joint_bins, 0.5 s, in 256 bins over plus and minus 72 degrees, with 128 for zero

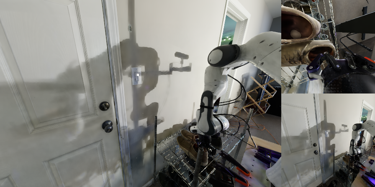R joints -23 50 1 -143 -7 178 -85, 289 -112 -151, -23 9 -97, -91 32 24, 52. Camera 142 553 476, 79 -55 -26, -57 -82 -4

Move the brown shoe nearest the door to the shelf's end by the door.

128 128 128 128 127 128 128 150
